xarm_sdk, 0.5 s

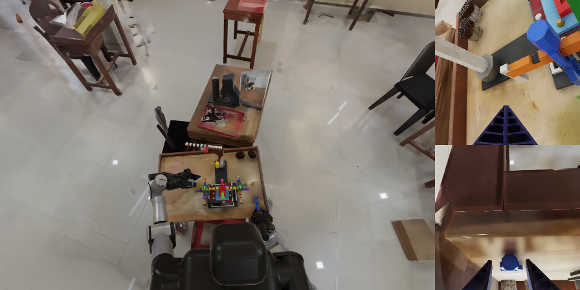R 323 -225 15, 63 -2 -77, 1 100 -1, 34. L 527 137 115, 31 -80 -52, -78 10 -62, 0. Camera 51 19 1338, 50 -1 -87, -4 -100 -2
right.set_servo_cartesian([323.5, -225.3, 15.1, -179.3, 39.4, 179.7])
right.set_gripper_position(284)
left.set_servo_cartesian([526.6, 137.3, 115.1, -129.8, -35.8, -132.6])
left.set_gripper_position(0)

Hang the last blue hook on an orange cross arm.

right.set_servo_cartesian([326.2, -224.6, 14.9, -179.7, 39.6, 179.6])
right.set_gripper_position(0)
left.set_servo_cartesian([526.7, 137.3, 115.0, -129.8, -35.8, -132.5])
